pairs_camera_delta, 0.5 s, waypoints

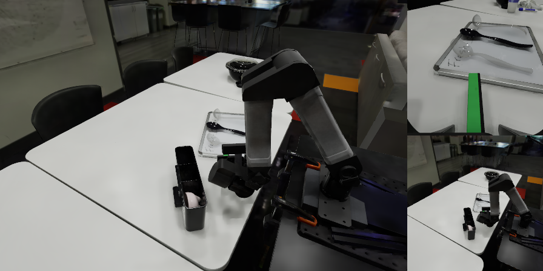R 95 139 772, -8 -23 97, 100 -5 7, 60. Camera 591, 1 -81 -58

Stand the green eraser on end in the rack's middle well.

position x=-1 y=-2 z=-1 rotation rx=+0.0 ry=+0.0 rz=+0.0 grip=-60
